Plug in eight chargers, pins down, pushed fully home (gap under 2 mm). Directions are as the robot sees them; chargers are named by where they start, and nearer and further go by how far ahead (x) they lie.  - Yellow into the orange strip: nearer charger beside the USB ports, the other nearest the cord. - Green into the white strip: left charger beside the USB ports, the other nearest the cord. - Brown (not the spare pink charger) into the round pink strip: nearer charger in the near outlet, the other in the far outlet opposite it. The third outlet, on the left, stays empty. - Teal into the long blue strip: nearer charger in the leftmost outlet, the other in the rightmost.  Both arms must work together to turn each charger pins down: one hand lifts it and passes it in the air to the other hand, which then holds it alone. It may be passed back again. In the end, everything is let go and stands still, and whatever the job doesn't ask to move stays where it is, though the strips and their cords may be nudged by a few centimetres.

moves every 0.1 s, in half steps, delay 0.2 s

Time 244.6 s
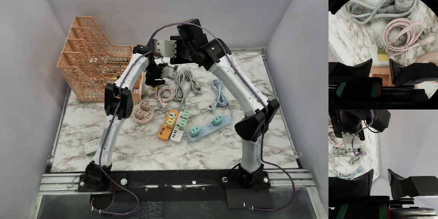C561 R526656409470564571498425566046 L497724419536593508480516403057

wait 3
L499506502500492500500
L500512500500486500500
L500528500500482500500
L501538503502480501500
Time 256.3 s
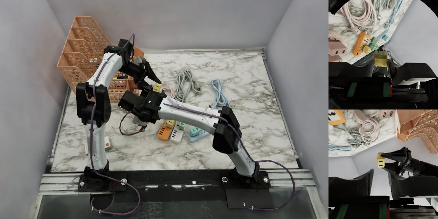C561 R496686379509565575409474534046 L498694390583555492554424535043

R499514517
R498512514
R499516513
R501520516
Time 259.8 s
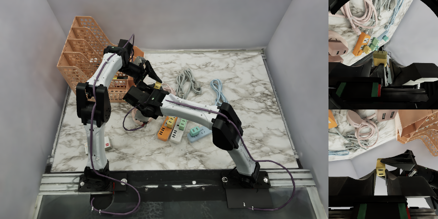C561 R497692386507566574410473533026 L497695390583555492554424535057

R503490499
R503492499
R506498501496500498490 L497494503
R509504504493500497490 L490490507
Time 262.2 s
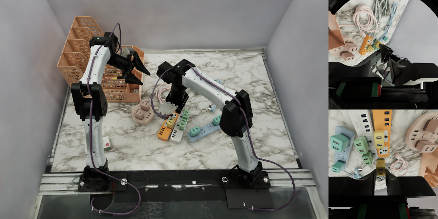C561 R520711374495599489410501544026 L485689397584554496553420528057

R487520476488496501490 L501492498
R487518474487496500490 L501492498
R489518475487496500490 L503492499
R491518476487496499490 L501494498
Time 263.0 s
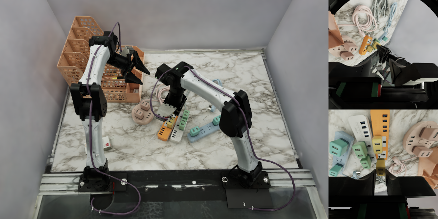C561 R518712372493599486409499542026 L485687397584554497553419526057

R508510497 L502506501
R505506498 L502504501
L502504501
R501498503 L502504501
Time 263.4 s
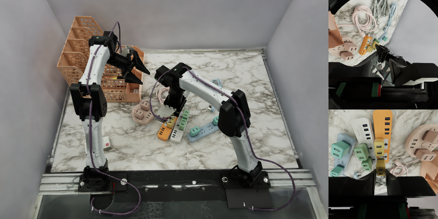C561 R518714371495598483409503542026 L485687397584554497553419526057

R501498503 L502504501
R501498503 L499504502
R501498503 L499504502
R501498503 L499504502
R501498503 L502504501
R501498503 L501504503
R501498503 L499504502
R501498503 L499504502
L499504502
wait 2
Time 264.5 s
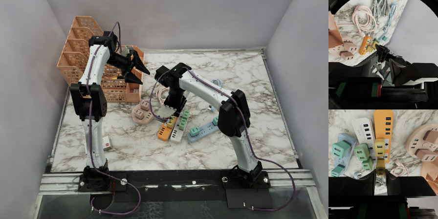C561 R518714371495598483409503542026 L485687397584554497553419526057

R498500499
R498504495 L499504502
R496510494
R495514491
R493512497 L500504500
R490508502505500504490 L500504500
R491500505504500506490 L500504500
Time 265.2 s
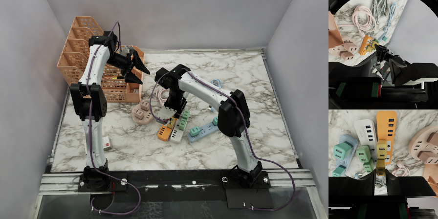C561 R519717369498598481409506541026 L485687397584554498553419526057

R490496507506500507490 L500504500
R491494505504500506490 L500504500
R493494506505502504490 L500504500
R493492506505502504490
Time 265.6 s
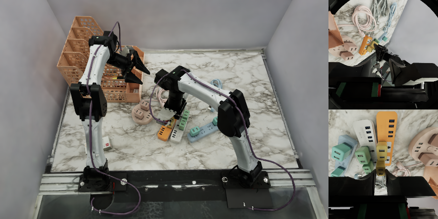C561 R519718369498598481409506541026 L485687397584554497553419526057

R494492504505500504490
R494492504505500504490
R494492504505500504490
R495492502
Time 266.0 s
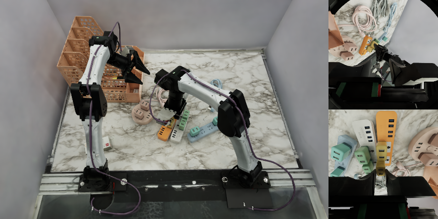C561 R519718369497598482409505541026 L485687397584554497553419526057

R497492501
R501492498
R503494497
R503496497
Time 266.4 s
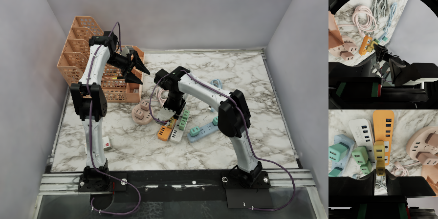C561 R518718370495599484409502541026 L485687397584554497553419526057

R503498497
R503500497
R503502497
R503502497
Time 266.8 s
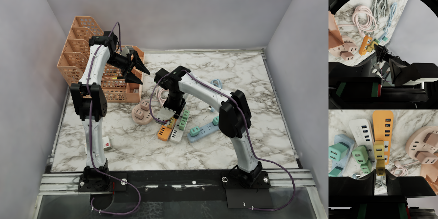C561 R518717370495599484409502541026 L485687397584554497553419526057

R504502495
R505500494498502499490
R505500494
R503498493
R500496496
R500498496
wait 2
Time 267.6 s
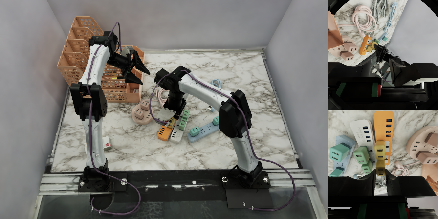C561 R518717369495599484409502542026 L485687397584554497553419526057

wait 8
R499500497
hold
hold
hold
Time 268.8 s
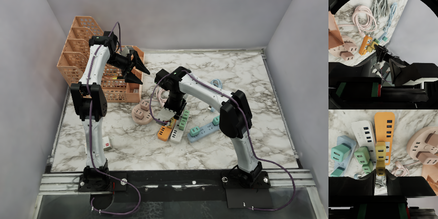C561 R518717369495599483409503542026 L485687397584554497553419526057

hold
R497502501
R497504501
R497506501
R497508501
R497508503
R495508502
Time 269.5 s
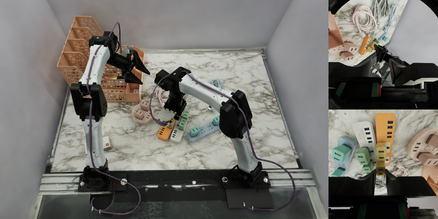C561 R519717368496598483409503542026 L485687397584554497553419527057

R494510504
R494512504
R493516506
R493522506
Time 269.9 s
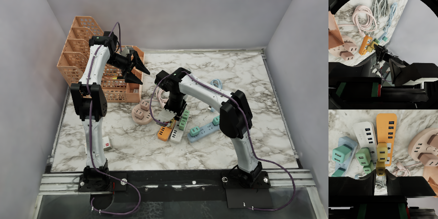C561 R519718368496598483409504542026 L485687397584554497553419527057

R493530506
R493538506
R493538506
R492546507
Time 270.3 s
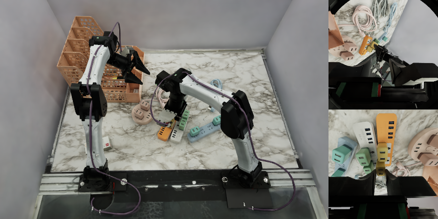C561 R519718368495599484409502542027 L485687397584554497553419527057

R493554506
R493552506
R493560506
R493568506
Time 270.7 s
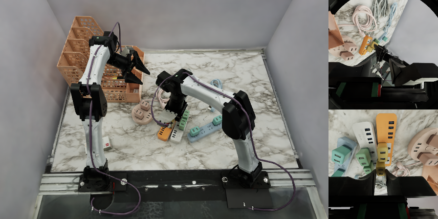C561 R519718368494599485409501542027 L485687397584554497553419527057

R493568506
R493576506495498496490
R492584507495498496490
R490584507494498495490
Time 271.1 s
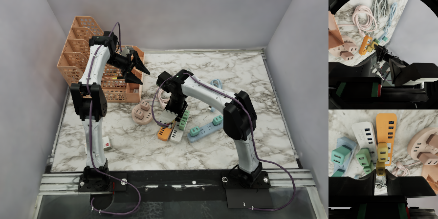C561 R519718368493599486409500542026 L485687397584554497553419527057

R490590507494498495490
R490598507494498495490
R490598507494498495490
R500500500500500500490
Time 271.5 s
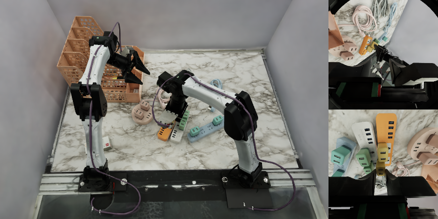C561 R519718368492599486409499542026 L485687397584554497553419527057

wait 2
R499504502
R498500504
R498494504
R499480508498500499490
R498466514495502498490
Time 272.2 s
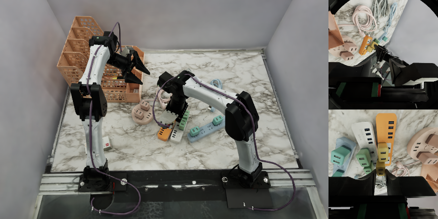C561 R519718367492599487409498542026 L485687397584554497553419527057

R497460521491502496490
R503468523485502493490
R514494513483502490490
R523510504481502489490
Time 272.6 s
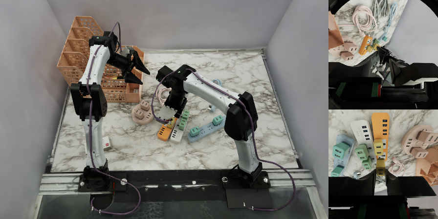C561 R517709370489599489409495542026 L485687397584554497553419527057

R524520500483502490490
R517520501488500492490
R507528503491498496490
R503536503493498497490
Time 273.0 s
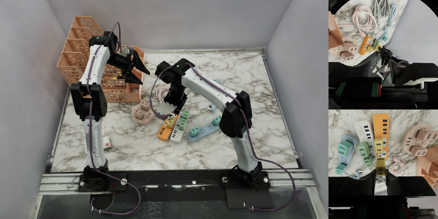C561 R518707370492598484410500544026 L485687397584554497553419527057

R503536503493498497490
R501542503493498497490
R498546504495498498490
R498546505495498498490
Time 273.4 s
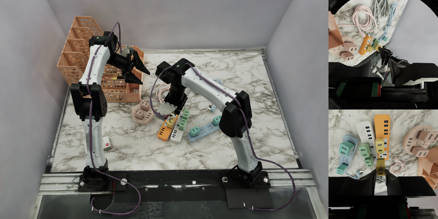C561 R518708370493598483410501543026 L485687397584554497553419527057

R497544507
R496538509
R496536509
R497532507
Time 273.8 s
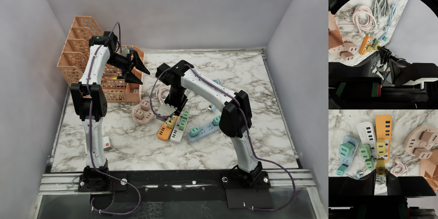C561 R519710369493598482410502543026 L485687397584554497553419527057

R496528509
R497528507
R499528508
R499528506
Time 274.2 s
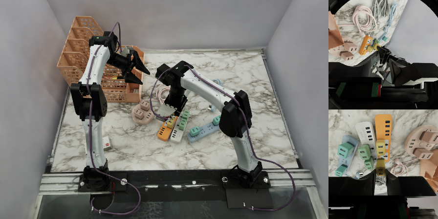C561 R518711369493598482410502543026 L485687397584554497553419527057

R500524504
R501512503
hold
R501496503
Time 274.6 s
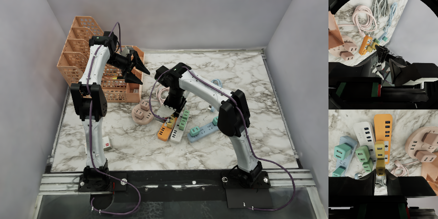C561 R518715369494598480410503542027 L485687397584554497553419527057

R502496501
R502496501
R502496501
R502496501
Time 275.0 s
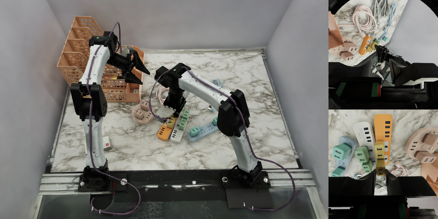C561 R518715370494598480409503542027 L485687397584554497553419527057

R502496501
R502496501
R502496501
R502496501
R500496500
R500496500
R500496500
R500496500
R500496500
hold
R500496500
R501498503
R505502504
R505506504500498500490
R506512505
R503514503
R502516501
R499512502
R499510502
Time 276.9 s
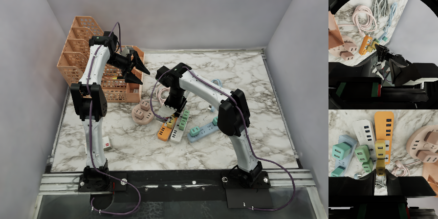C561 R519716370494598479409504542027 L485687397584554497553419527057

R499506502
R499504502
R499504502
hold
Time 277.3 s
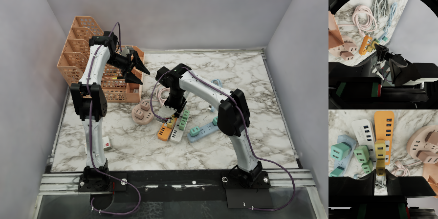C561 R519717370494598479409504542027 L485687397584554497553419527057

hold
hold
hold
R499500497
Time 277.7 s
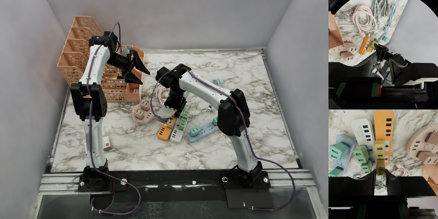C561 R518717370494598480409503541027 L485687397584554497553419527057

R498500495
R496500494
R494498493
R494496495
R495496496
R497496497
R496496498
R496496498
R498496499
R498496499
R498496499
R498496499
R498496499
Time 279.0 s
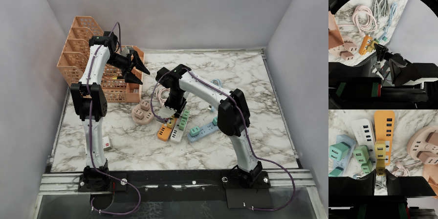C561 R519718370494598480409503542027 L485687397584554497553419527057

R498496499
R498496499
R498496499
R498496499
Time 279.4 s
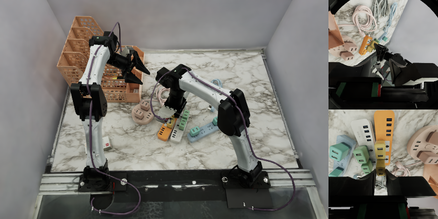C561 R518717370494598480409503542027 L485687397584554497553419527057

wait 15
R499502497501498498490
hold
R499500497
R501500498
hold
hold
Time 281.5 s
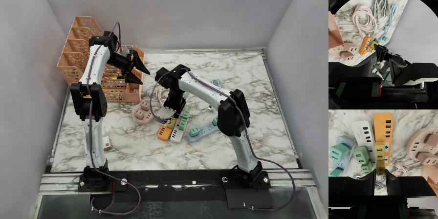C561 R518717370494598480409503541027 L485687397584554497553419527057

hold
hold
hold
R503500499
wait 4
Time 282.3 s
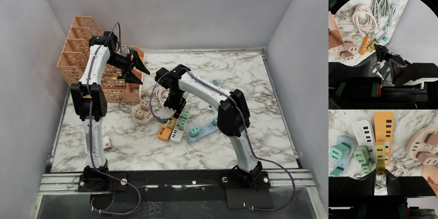C561 R518717370495598480409503541027 L485687397584554497553419527057

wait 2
R501504498
R501506498
R501508498
R501510498
R501512498
R501516498
R501518498
R500520500
R497522503
R496526505
R496532505
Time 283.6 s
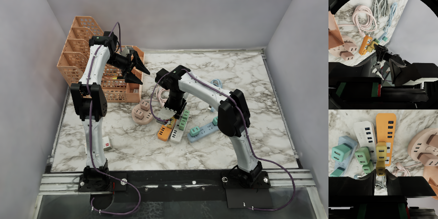C561 R519718369496598480409505541027 L485687397584554497553419527057

R496540505
R496548505
R493554506
R493562506
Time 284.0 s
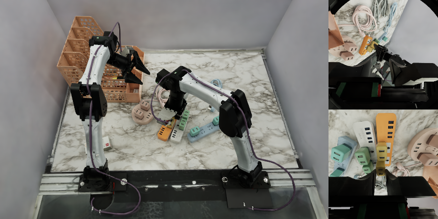C561 R519718369495598481409503541027 L485687397584554497553419527057

R493570506
R496578505
R494586504
R494592504
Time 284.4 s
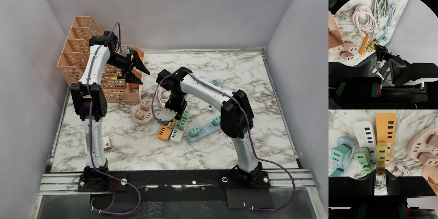C561 R519718369493598482409501541027 L485687397584554497553419527057

R493600506495500496490
R493608506494500495490
R493616506494500495490
R493624506492500494490
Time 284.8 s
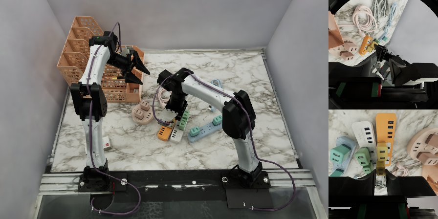C561 R519718368492598483409499541026 L485687397584554497553419527057

R500500500500500500490
hold
hold
R497506503
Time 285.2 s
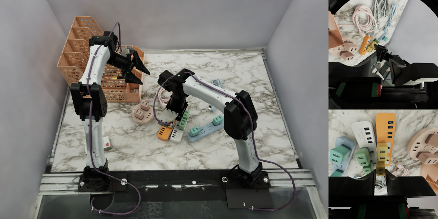C561 R519718368491598485409498542026 L485687397584554497553419527057

R497506503
R497506503
R499508502
R499510502
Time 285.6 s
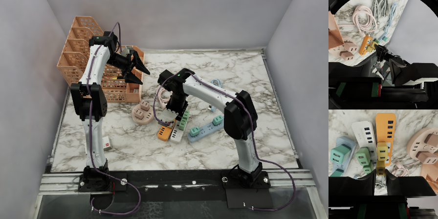C561 R519717368491598485409498542026 L485687397584554497553419527057

R499510502
R499506502
R499500502
R500488504
R501476507495502496490
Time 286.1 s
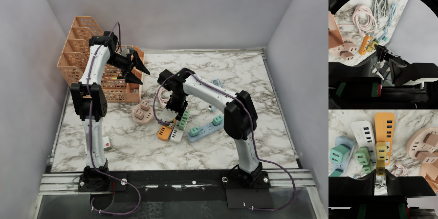C561 R519717369490598485409497542026 L485687397584554497553419527057

R506468511494504495490
R509470513490504493490
R519482506487506490490
R523494502487506490490
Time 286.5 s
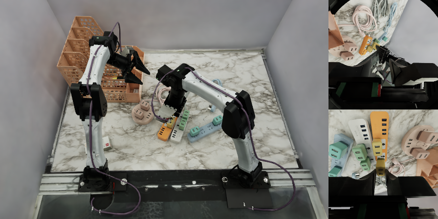C561 R516711371489598486409496542026 L485687397584554497553419527057

R522508495489504491490
R522514495490504493490
R515520496494504495490
R512526499493502497490
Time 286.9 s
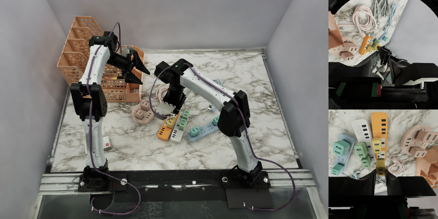C561 R517709371492598483409500542027 L485687397584554497553419527057

R510526498495502498490
R510532498495502498490
R506536496495502498490
R504532500
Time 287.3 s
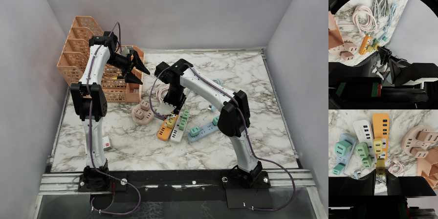C561 R517710371493598483409501542027 L485687397584554497553419527057

R501530503
R503528503
R503524503
R503520503
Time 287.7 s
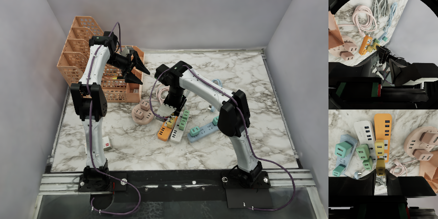C561 R518712370494598481409502542027 L485687397584554497553419527057

R503514503
R503514503
R505514502
R505512502
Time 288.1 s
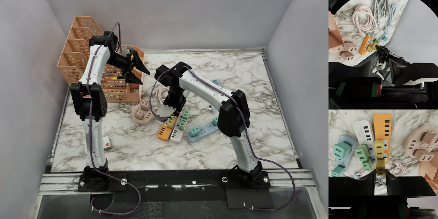C561 R518713370494598482409502542027 L485687397584554497553419527057

R504508502
hold
hold
hold
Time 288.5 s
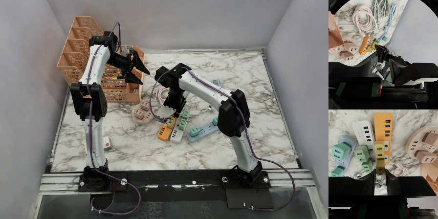C561 R518715370494598481409503542027 L485687397584554497553419527057

hold
hold
R503502499
R504504500
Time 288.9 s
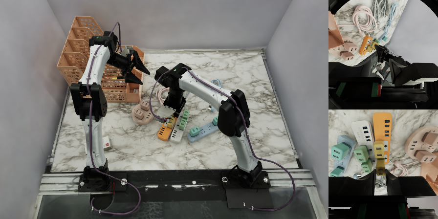C561 R518715370494598481409502542027 L485687397584554497553419527057

R506508501
R505510504
R501508503
R498504504
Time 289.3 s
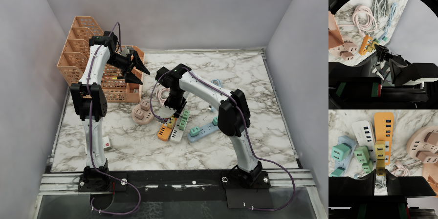C561 R519717370494598480410504543027 L485687397584554497553420527057

R497498503
R497498503
R497498503
R497498503
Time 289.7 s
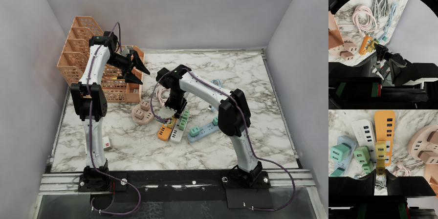C561 R519718370494598479410504543026 L485687397584554497553420527057

R497498503
R497498503
R497498503
R497498503
R493496501502496501490
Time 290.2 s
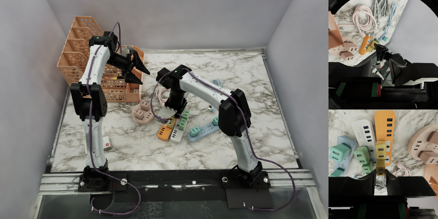C561 R519718370494598480410503543026 L485687397584554497553420527057

R489496499
R487494499502494501490
R488494501502494501490
R489494504
R489494504
R489494504
R489494504
R490496502
